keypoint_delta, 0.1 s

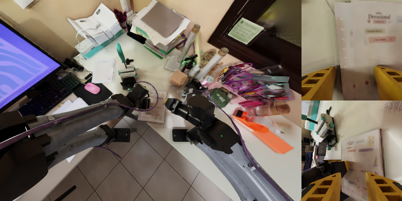R 98 442 125, -51 62 60, 71 69 -10, 32. L -53 541 156, 23 92 32, 97 -18 -18, 55. Camera 561, 0 96 29, 100 0 0

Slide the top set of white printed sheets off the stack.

R500500500503503500497497501 L494501498487507495495501493
